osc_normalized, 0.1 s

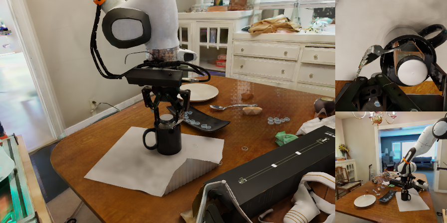R 473 -227 104, 0 0 -100, -53 85 0, 64. Camera 142 -683 420, 52 72 -46, 79 -61 -6

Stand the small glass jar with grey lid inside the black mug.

[0.000, -0.001, 0.111, -0.001, -0.001, 0.004, -0.46]
